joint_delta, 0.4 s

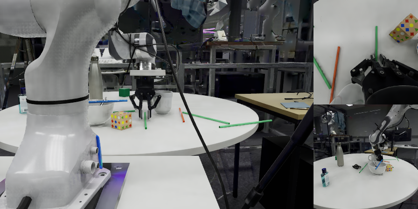R joints -14 38 1 -104 -7 119 -11, 519 -144 16, -41 -2 -91, -5 100 0, 25. Camera -490 -190 262, 98 0 -19, 0 -100 0

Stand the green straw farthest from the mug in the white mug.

R498496501495503502497483
